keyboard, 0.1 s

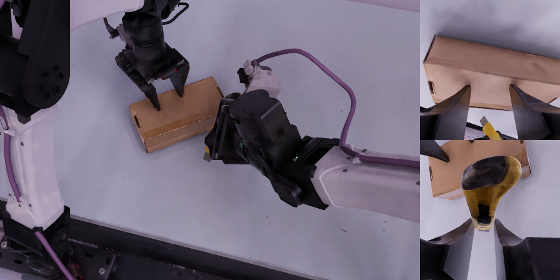R 12 633 380, -40 55 73, 90 40 19, 25. L -88 659 495, 0 100 -1, 78 1 63, 51. Camera 723, 0 86 51, 100 0 0

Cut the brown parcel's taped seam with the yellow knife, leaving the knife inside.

R> a6 f1 w1 i1 x25 L> x1
